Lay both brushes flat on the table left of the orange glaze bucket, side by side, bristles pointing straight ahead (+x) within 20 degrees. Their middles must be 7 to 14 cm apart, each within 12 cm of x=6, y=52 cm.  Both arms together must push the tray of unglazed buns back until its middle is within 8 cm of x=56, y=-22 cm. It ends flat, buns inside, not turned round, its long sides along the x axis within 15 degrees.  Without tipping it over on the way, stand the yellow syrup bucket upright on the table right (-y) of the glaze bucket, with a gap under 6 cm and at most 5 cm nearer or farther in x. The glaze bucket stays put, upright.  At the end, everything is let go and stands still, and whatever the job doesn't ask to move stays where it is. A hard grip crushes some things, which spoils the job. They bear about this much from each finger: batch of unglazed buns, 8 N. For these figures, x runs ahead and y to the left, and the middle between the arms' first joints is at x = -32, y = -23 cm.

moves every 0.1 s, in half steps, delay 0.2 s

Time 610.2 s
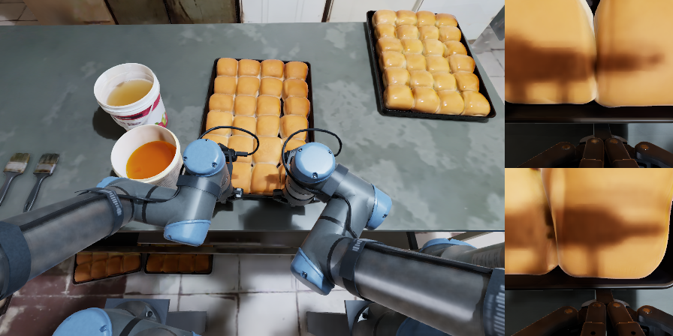C562 R530686312501599512600500493000 L479686316501599512600500492000

R501500528 L503498529503498499500
R502500530 L502498530
R501498537 L502498535
R501500537 L501498537
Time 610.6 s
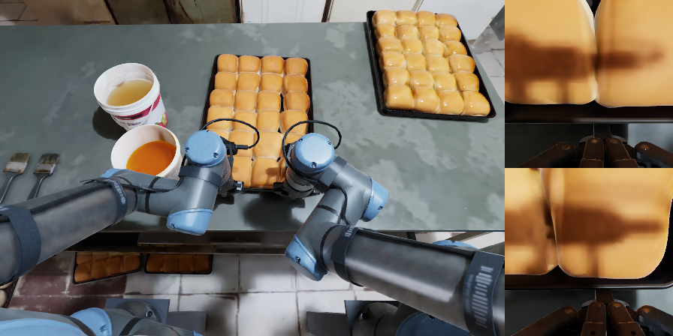C562 R530686318501599512600500493000 L479686322501599512600500493000

R502500535502500501500 L502498535
R502500535 L502498535
R502500535 L504498536
R500500530 L502498530
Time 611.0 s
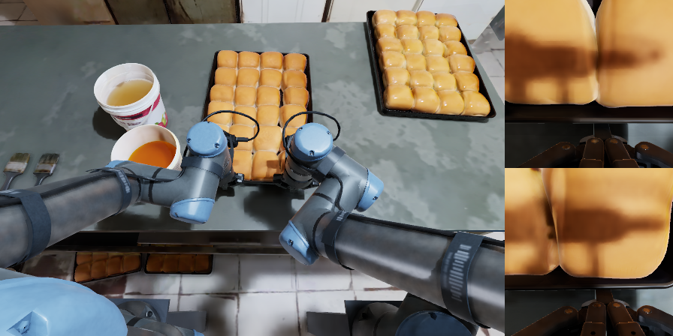C562 R530686324501599512600500493000 L479686327501599513600500493000

R501500528 L502498530
R502500530503498499500 L502498530
R502500535 L504498536503500499500
R502500535 L502498535
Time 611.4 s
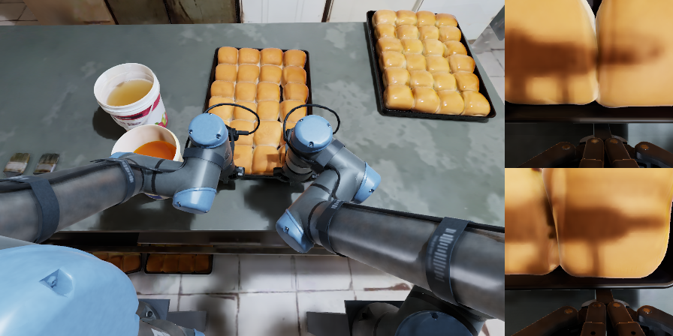C562 R531685330501599513600500493000 L480686333501599513600500493000

R502500535 L502498535
R504500536 L502498535
R504500536 L502498535
R502500530 L502498530502498501500
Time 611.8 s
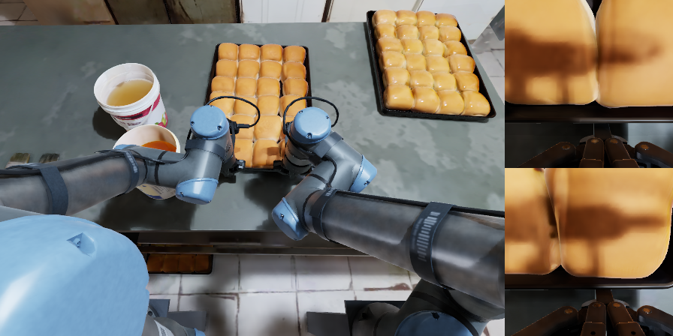C562 R531685336501599514600500494000 L480686339501599514600500493000

R501500528 L502498530
R502500530 L502498530
R502500535 L502498535
R502500535503500499500 L502498535
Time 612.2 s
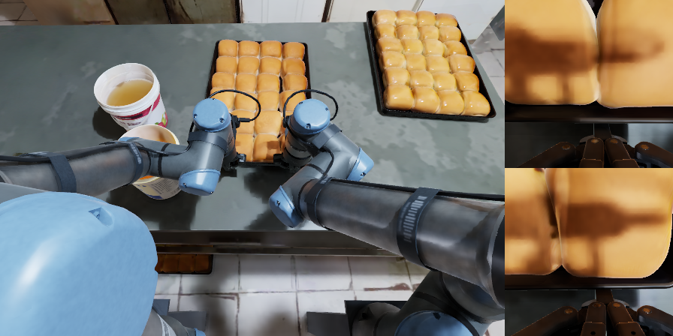C562 R531685341501599514600500494000 L480686344500599514600500494000

R503500533 L502498535
R504500536 L501498537
R504500536 L501498537
R503500529 L500498530503500499500
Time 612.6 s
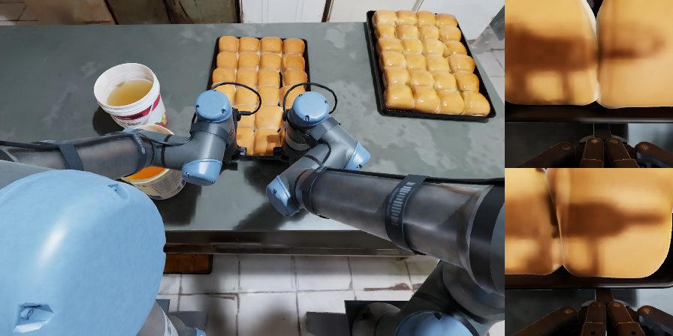C562 R532685347501599515600500494000 L481686350500599514600501494000

R503500529 L503498529
R502502530 L502498530
R502500535 L502498535
R502500535502498501500 L502498535
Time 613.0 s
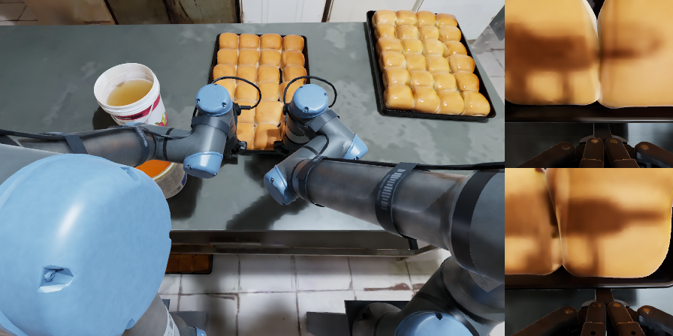C562 R532685352501599515600500494000 L481686355500599515600500494000

R502500535 L502498535
R502502535 L501498537
R502502535 L502498535503498499500
R503500529 L502498530
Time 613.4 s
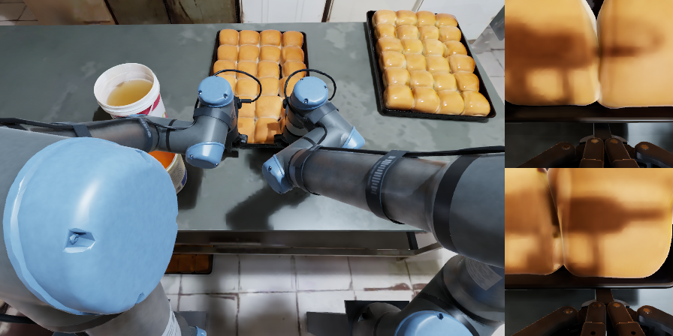C562 R532685358500599516600500495000 L481686360501599515600500494000

R503500529 L502498530
R502500530 L501498532
R504502536503500499500 L501498537
R505502534 L502498535
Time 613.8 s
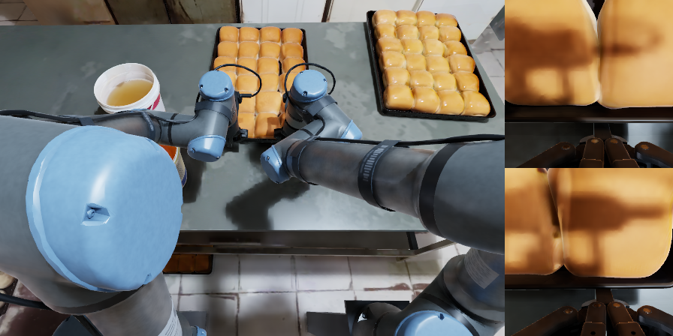C562 R532685363500599516600500495000 L482686365501599516600500495000

R505500534 L502498535
R503500533 L500498534
R501500532 L501498532
R503500529 L501498528
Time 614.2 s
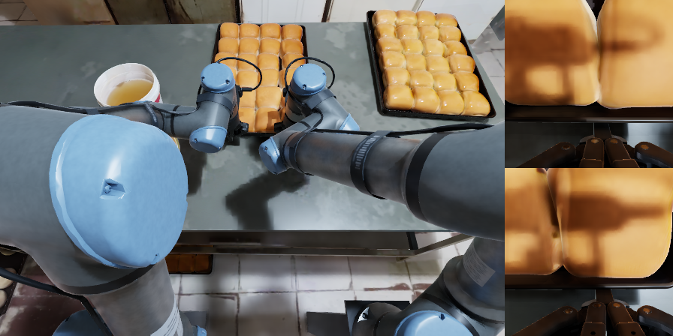C562 R533685370501599517600500495000 L482686372501599517600500495000

R501500519 L501498519
R501490503500500500540 L498490504503500499540
R498480490500500500540 L498478490503500499540
R499472484500500500540 L499470486503500499540
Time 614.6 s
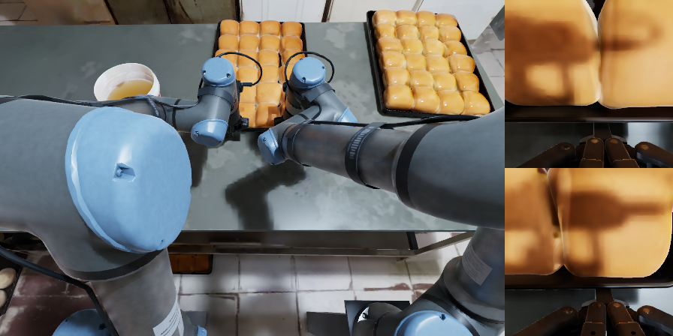C562 R533685374501599517600500495000 L482685376501599517600500495000

R500472482500500500540 L501468485500500500530
R500472482500500500540 L499468484500500500517
R499470484500500500540 L500468482
R500476487501500498533 L499472486
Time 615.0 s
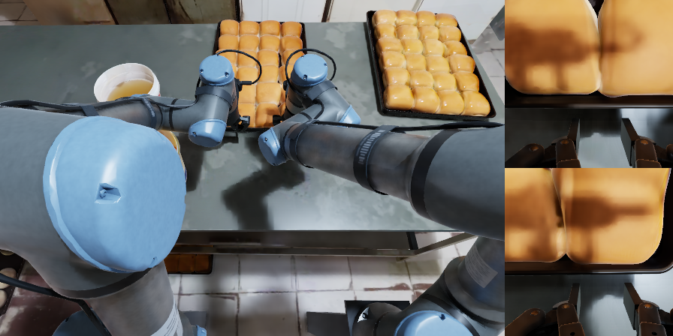C562 R533681371501599517600500495048 L482681374501598517600500495041

R501486494501500498520 L499484493
R501496498500500500507 L499492497
hold
hold
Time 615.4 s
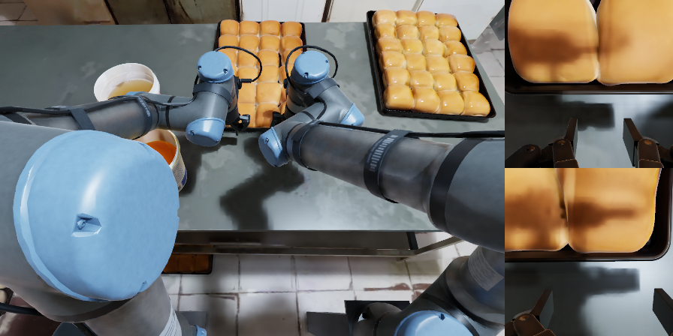C562 R533677369501598517600500495087 L482677372501598517600500495043

hold
hold
hold
hold
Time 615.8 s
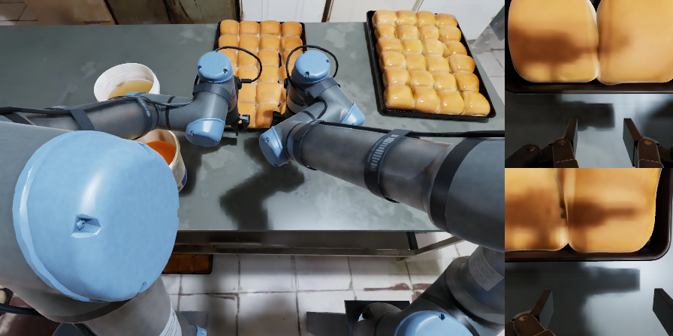C562 R533677369501599517600500495088 L482677371501598517600500495043

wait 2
L487490507498498499500
L452462522496492498500
L405422538495486497500
L363384545493480496500
L338360536491476495500
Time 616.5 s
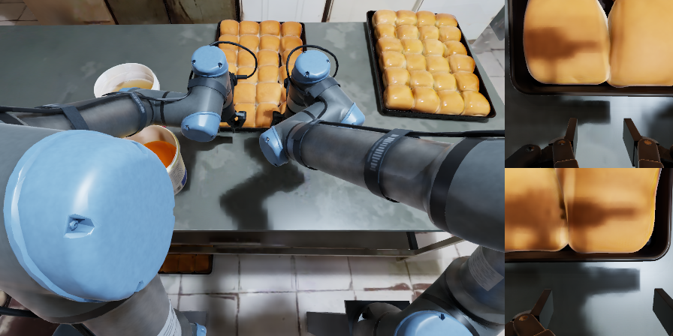C562 R533677369501599517600500495088 L479675372501599516600500497043

L329352520492474494500
L341358501492476494500
L370382490494480494500
L417420490496486495500
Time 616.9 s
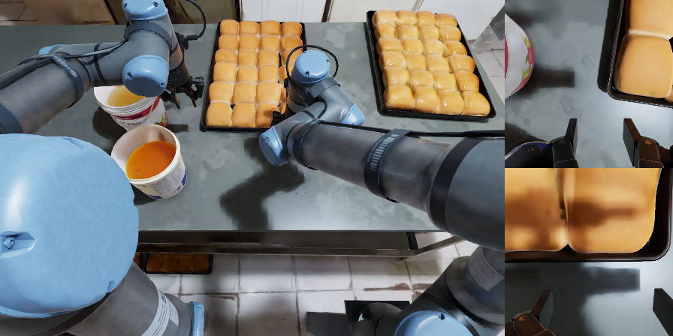C562 R533677369501599517600500495088 L452652379501599511599497511043

L463464494499494497500
L493490501
hold
hold
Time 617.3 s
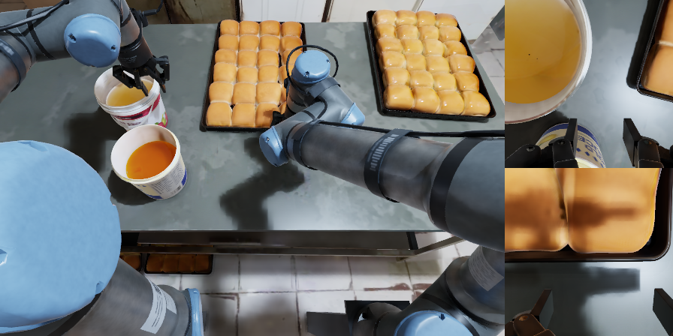C562 R533677369501599517600500495088 L434636377503600508598495521043

hold
L473500508498496499500
L405500525496488498500
L319502538493478496500
L264504535489472494500
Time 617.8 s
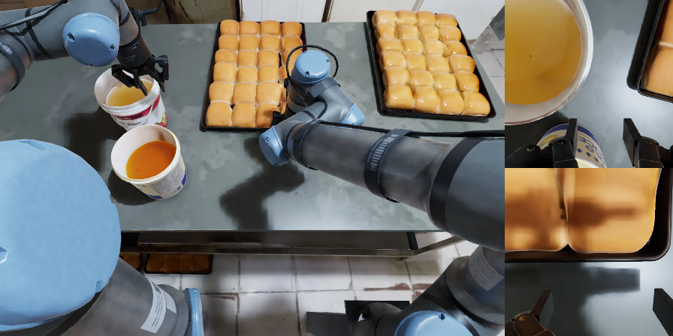C562 R533677369501599517600500495088 L434636377503600509598495521043

L265506520489474494500
L327506506492480494500
L414506500497490496500
L478502499
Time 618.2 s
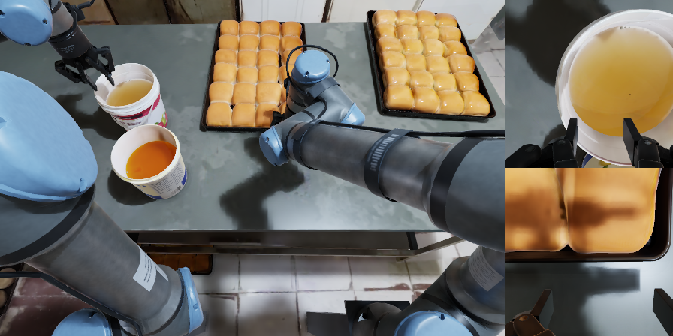C562 R533677369501599517600500495088 L393636383505600503593494537043

hold
hold
hold
R480490508500496500500
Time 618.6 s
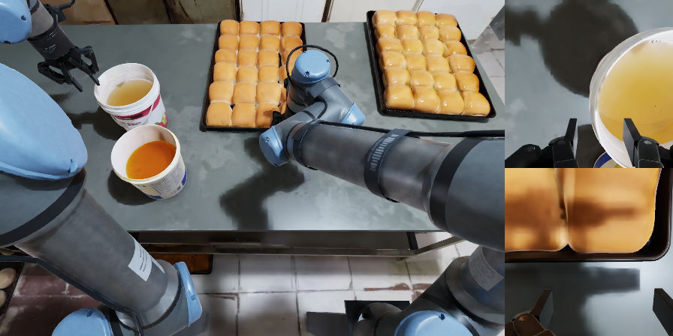C562 R533677369501599517600500495088 L386637383507600503591493540043

R427462527502490501500
R357424544504482502500
R305394548504476505500
R292382534504474505500
R314392517503478506500
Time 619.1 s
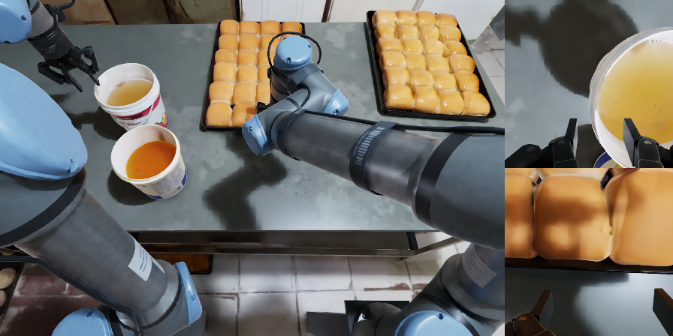C562 R517669374498598518600501502088 L386637383507600503591493540043

R371424504503484504500
R439466499501492503500
R485492499
hold
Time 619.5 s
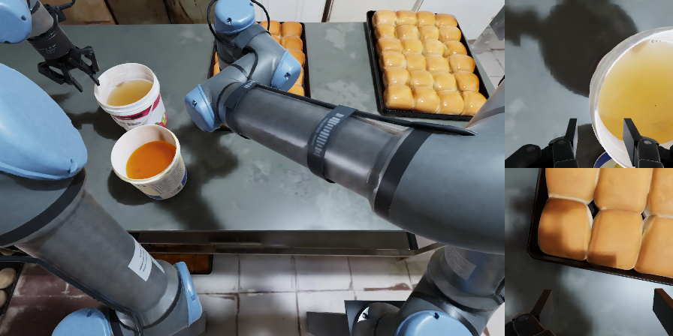C562 R487651378493598520599504515088 L386637383507600503591493540043

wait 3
R494498503
R474492515
R447484531500496500500
R419478545502492501500
R398474555502488501500
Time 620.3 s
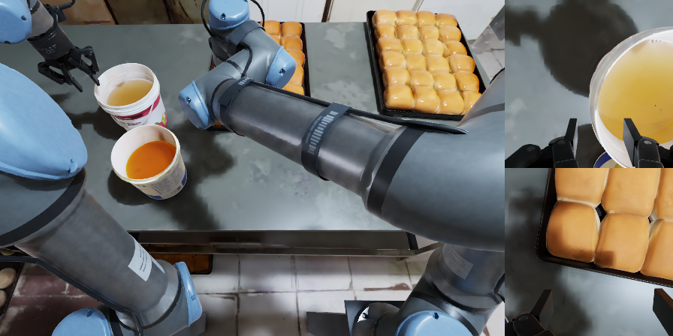C562 R484650379493598520599504516088 L386637383507600503591493540043

R382472560504488502500
R372472561501486503500
R368474557503486504500
R369478550501484503500
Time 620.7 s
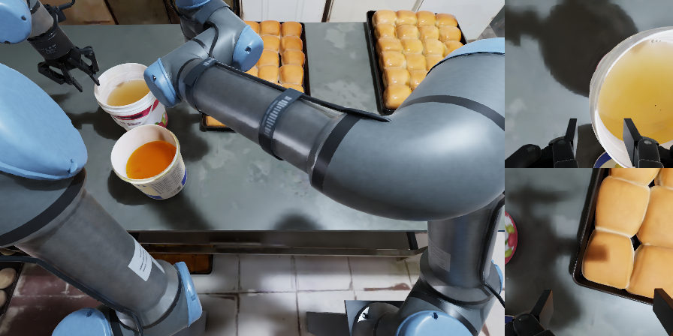C562 R466645389491597521597505522088 L386637383507600503591493540043

R374482542504486502500
R385488534502486501500
R397494523502488501500
R415496516502488501500
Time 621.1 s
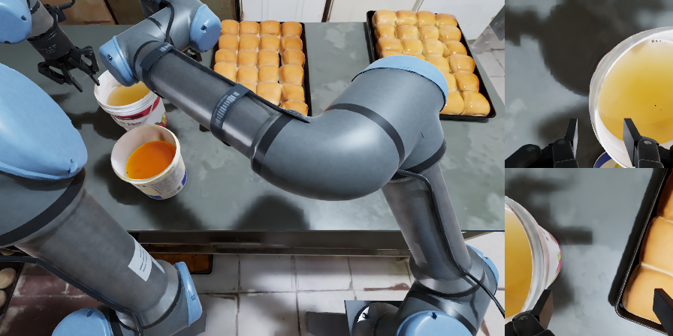C562 R443641398487597521595506531088 L386637383507600503591493540043

R430498508501490503500
R450500505501492503500
R470502502
R487502500
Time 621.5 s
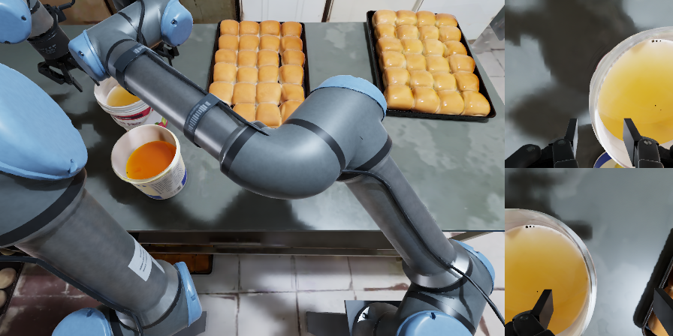C562 R428640401484597521592507538088 L386637383507600503591493540043

R494502499
hold
hold
hold
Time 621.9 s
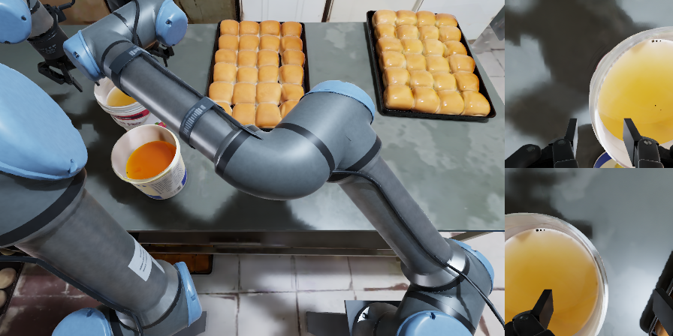C562 R425640402484596521592507539088 L386637383507600503591493540043

hold
R501506498500498500460 L499512502
R503510499500498500460 L497524501
R505514498500500500460 L496534503
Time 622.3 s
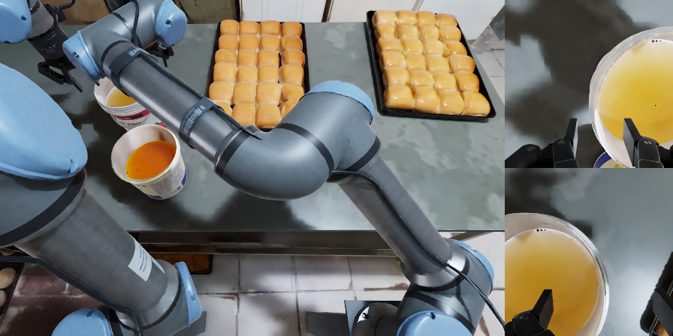C562 R425640401484596521592507539087 L386637383507600503591493540043

R504506500502500501475 L495534502
R504514500502500501491 L495534502
R504520502 L497534501
R502526501 L500538500
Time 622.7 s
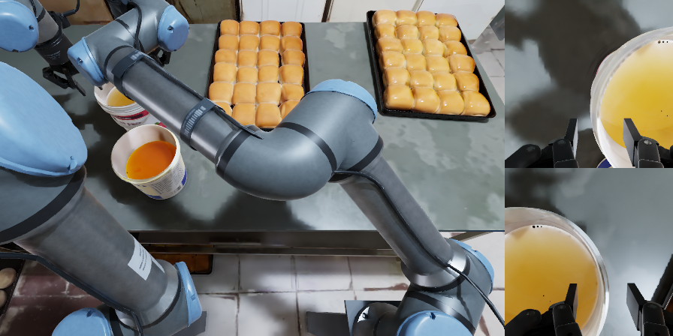C562 R425643401484597520592507539047 L386641383506600503591493540043

R501526503 L500536500
R501524503 L500536500
R502524501 L499532502
R502524501 L499530502
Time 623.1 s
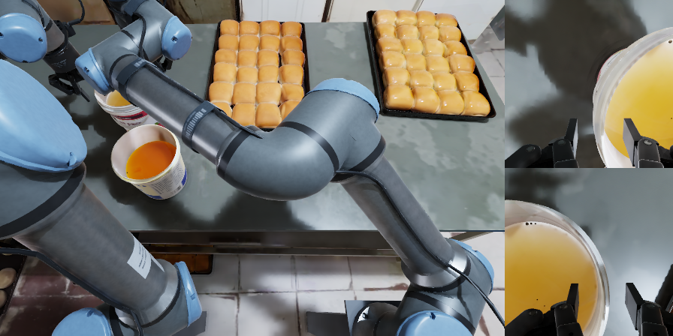C562 R425648401483596521591507540044 L386647383506600503591493540043

R502520501 L499526502
R501514503 L500524500
R502514501 L500518500
R502506501500500500460 L500512500500500500460
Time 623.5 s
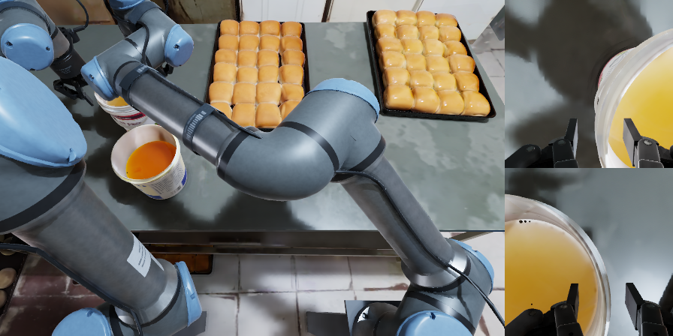C562 R425653401483596521591507540044 L386652383506600503591493540043

R502502501500500500460 L500506500500500500460
R502502501500500500460 L500504500500500500460
R502500501500500500474 L500502500498500499473
R504498502500500500488 L500502500498500499488
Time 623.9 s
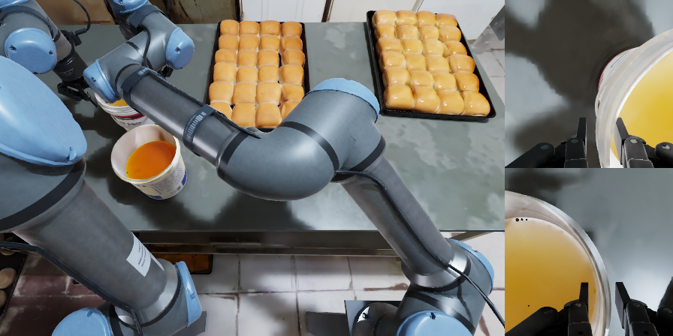C562 R425654401483596521591507540019 L386653383506600503591493540019

R502498501500500500488 L500502500498500499488
R502498501500500500488 L500502500500500500487
hold
hold
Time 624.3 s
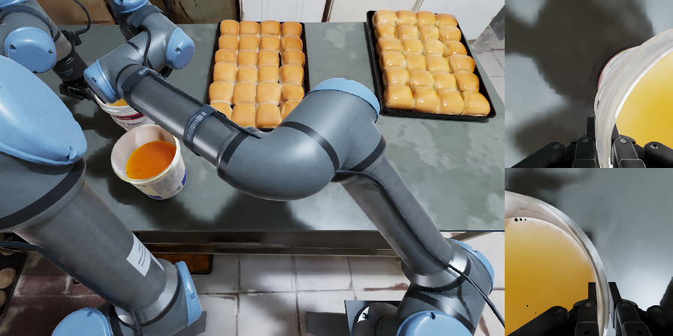C562 R425654401483596521591507540013 L386653383507600503591493540012

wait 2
R502486501 L498490499
R502474501 L498478499
R501464503 L498466499
R500458504 L496458503
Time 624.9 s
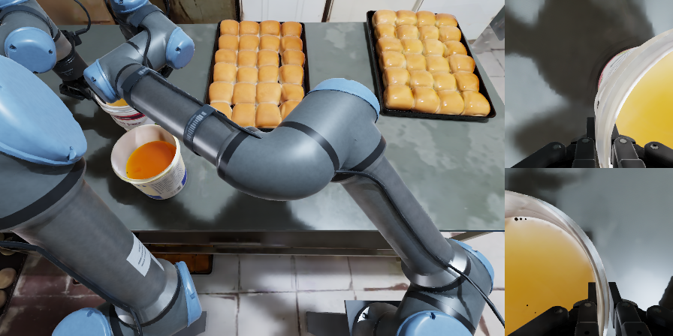C562 R426654401483596521591507540013 L386653383507600503592493540012

R500458504 L497458501
R498470504 L497470501
R498478504 L496482503
R498490504 L496492503
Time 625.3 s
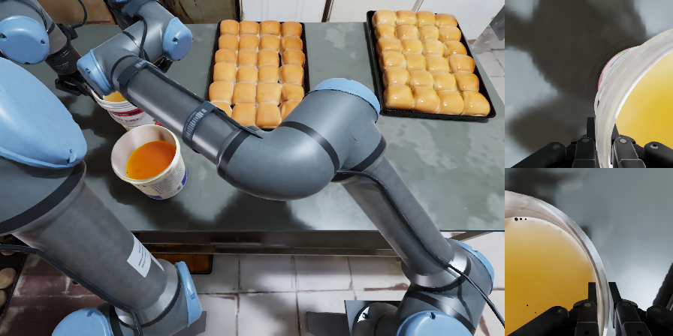C562 R426648401484597520591507540013 L386648383507600502592492540012

R498492504 L496494503
R498492504 L496494503
R499492502 L497494501
R499494502 L497494501
R501496503 L497496501
R501496503
hold
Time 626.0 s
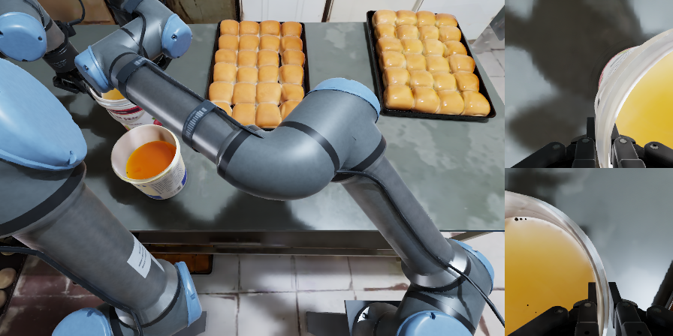C562 R426647401483596521591507540013 L386647383507600502592493540012

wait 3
R512494499 L511494497
R522488498 L521490495
R530486498 L531486494500498500490
R530486498500498500490 L531488494
R530486498 L532488492500496500490
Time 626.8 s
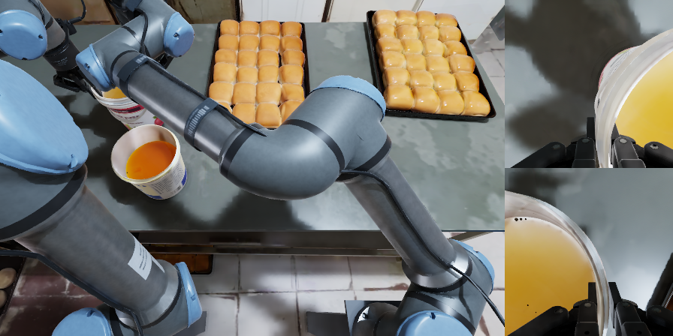C562 R428645401483596521591507540013 L388645383507600503591493540012

R530486498498496499490 L531488494
R530486500 L531488494
R522490501 L522492496
R523492499 L523492494500498500490
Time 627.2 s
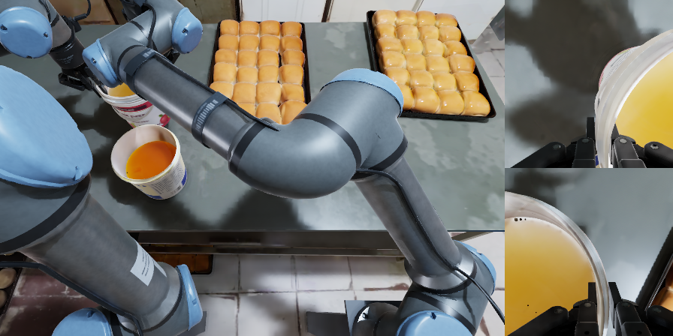C562 R433643401483596520591507541013 L393643382507600503591493541012

R525492500500498500490 L526490493
R532488499 L532488492500496500490
R530488498500496500490 L532488492
R530488498 L532488492
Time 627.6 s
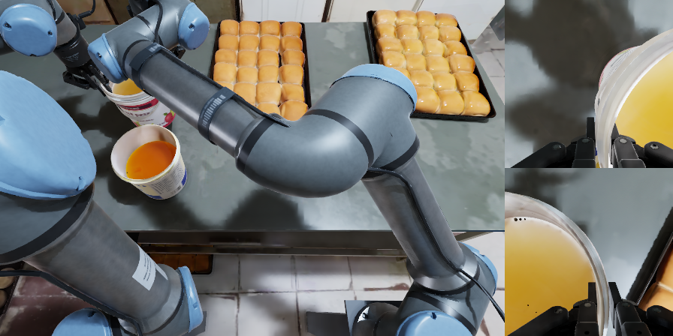C562 R437641400483596520590507542013 L398641381506600503590493542012

R530488498 L531488494498498499490
R530488498500498500490 L531488494
R523490499 L523492494
R523488499 L522490496500498500490
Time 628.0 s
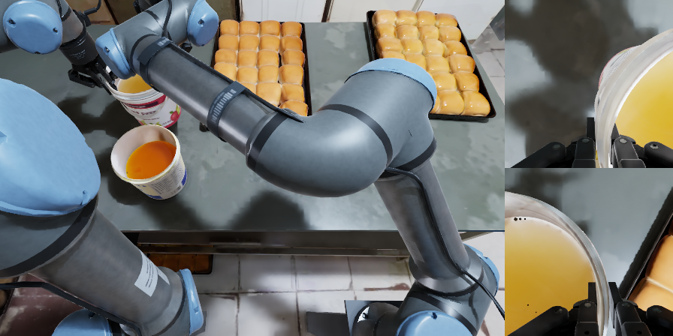C562 R442639400483596520590507544013 L403638380507600503590493544012

R525490500500498500490 L523490494
R530488498 L531488494
R530488498 L532488492499498502490
R530488498500498500490 L532490492
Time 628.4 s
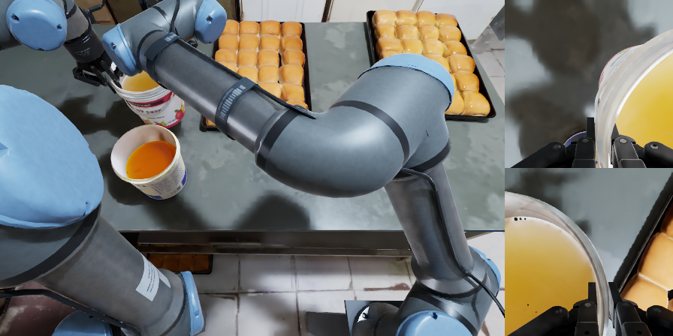C562 R445637400482596520589507545013 L407636380507600503589493545012

R530488498 L532490492500496500490
R529488497500496500490 L529490493
R523490499 L523492494
R523494499 L523494494
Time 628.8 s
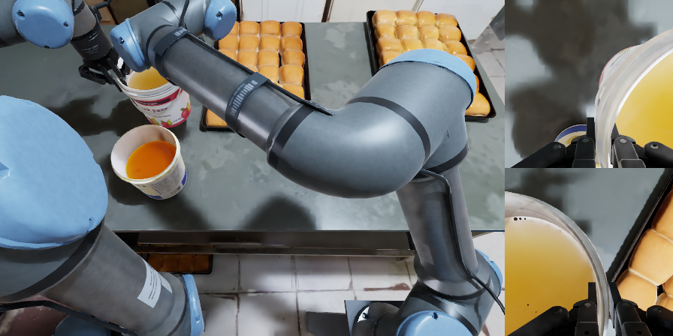C562 R451634399482596520588507546013 L413634379506600503588493546012

R526496498 L527496492499498502490
R531496496500498500490 L532496490
R531496496 L532498490500496500490
R531496496500496500490 L532498490
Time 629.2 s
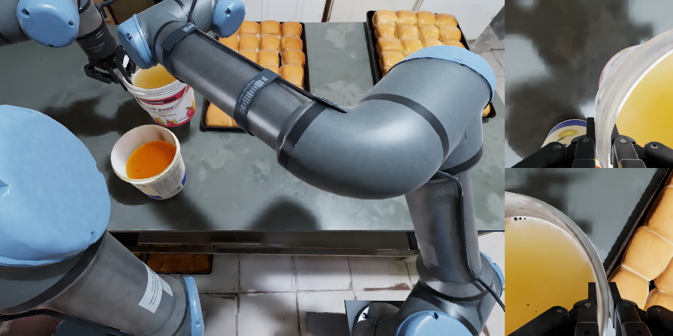C562 R456633399482596520588507547013 L417632378506600504588493547012

R532496495 L532498490
R532496495 L532496490498498499490
R524498497 L522498493
R522500496500498500490 L524500490
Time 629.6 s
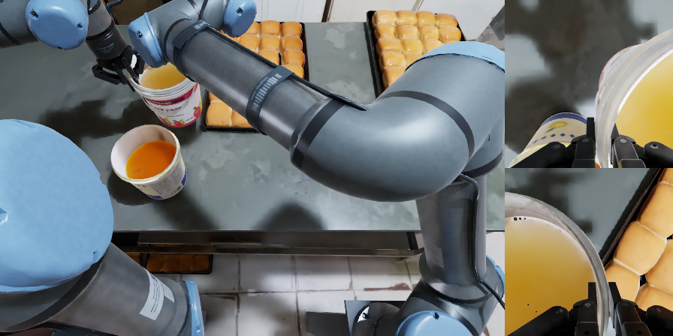C562 R460632398482596519587507549013 L422632376506600504587493548012

R523500494 L524500488
R532500490500496500490 L531502485499498502490
R531500489 L531502485
R531500489 L531502485500496500490
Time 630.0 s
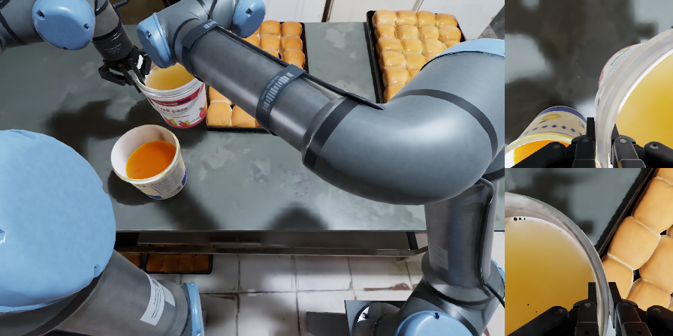C562 R464631397481596519587507549013 L427631375506600503587493549012

R529500488500498500490 L529502484
R530502491 L531502485
R524502493 L524502488
R523502492498498499490 L524502485499498502490
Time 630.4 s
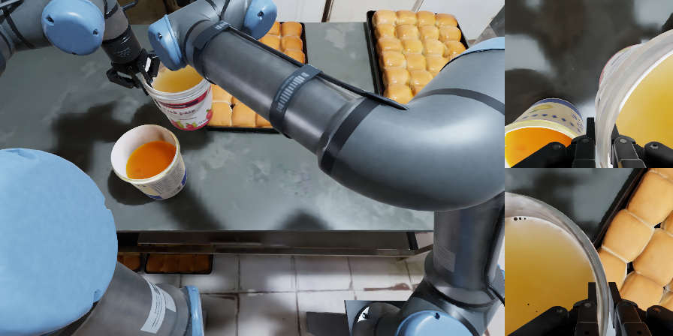C562 R469631395481596519586507551013 L432631372506600504586493551012

R523502487 L523502483
R527502483500496500490 L527502478
R527502483 L526502477500498500490
R525502482 L526502477
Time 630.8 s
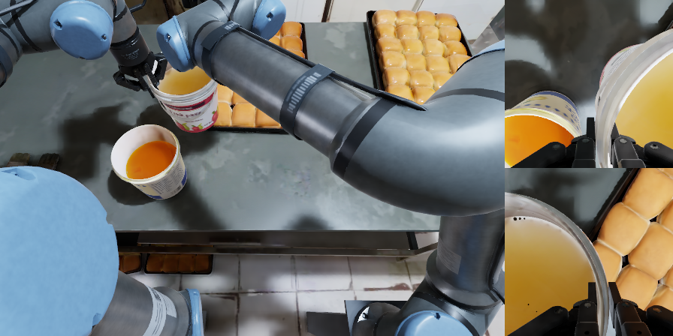C562 R474631393481597518585507552013 L437631370506600504585493552012

R525502484498498499490 L526502477500496500490
R527502483 L527502478
R523502487 L523502483
R522502484500498500490 L521504482
